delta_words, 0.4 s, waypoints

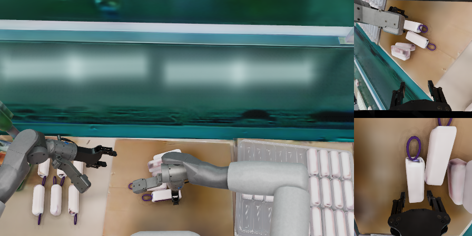R 1 1164 284, 0 100 0, -14 0 99, 52. L -225 1045 370, 66 74 12, -65 65 -40, 54. Camera 1197, 1 89 45, 100 -1 0

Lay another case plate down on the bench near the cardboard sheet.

R right 1 down 10 tipaway 0 close 52 L right 7 up 4 near 7 tipaway 1 cw 2 tipright 1 close 1
